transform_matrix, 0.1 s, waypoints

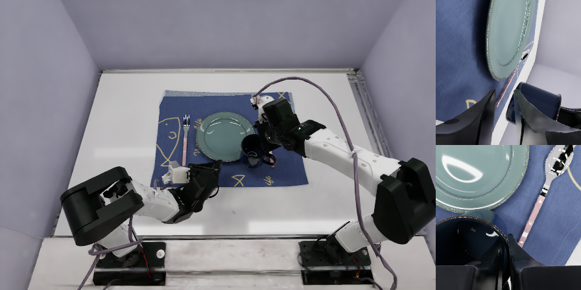R 330 -105 117, 57 27 -78, 44 -90 0, 7. L 268 44 68, 88 -18 -43, 43 -8 90, 22. Camera -110 45 858, 50 0 -87, -1 -100 0
right matrix: 0.697 0.438 0.568 0.330 0.343 -0.899 0.272 -0.105 0.629 0.005 -0.777 0.117; gripper: 0.007
left matrix: 0.195 0.426 0.884 0.268 0.981 -0.082 -0.177 0.044 -0.003 0.901 -0.434 0.068; gripper: 0.022

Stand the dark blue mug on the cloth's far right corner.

right matrix: 0.738 0.319 0.595 0.354 0.251 -0.948 0.197 -0.120 0.627 0.004 -0.779 0.121; gripper: 0.000
left matrix: 0.223 0.429 0.875 0.261 0.970 -0.189 -0.154 0.063 0.099 0.883 -0.459 0.069; gripper: 0.023
